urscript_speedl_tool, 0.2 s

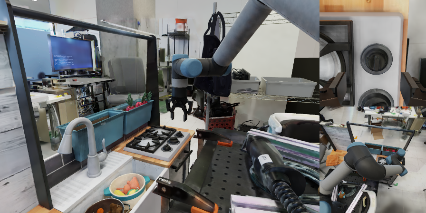R 95 282 879, 0 100 0, 90 0 -43, 54. Camera 502, 0 25 97, 100 0 0

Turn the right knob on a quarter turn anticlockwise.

speedl(in_tool([-0.001, 0.006, 0.052, 0.00, 0.00, 0.00]), a=5)
rq_move(190)
